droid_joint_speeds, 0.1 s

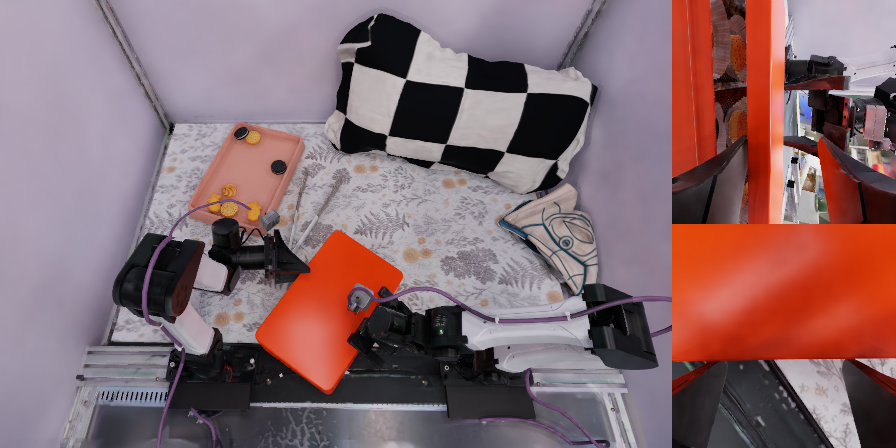R joints 83 63 27 -17 17 20, 69 -58 62, 37 54 -76, 84 -55 2, 89. L joints -10 95 16 53 72 -60, 199 102 109, 11 -98 -15, -9 -16 98, 49. Camera -180 6 971, 50 2 -86, 1 -100 -2

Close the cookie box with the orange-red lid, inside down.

[-0.01, 0.00, 0.01, 0.00, 0.00, -0.01, 0.00, 0.00, 0.00, 0.00, 0.00, 0.00, 0.00, 0.44]
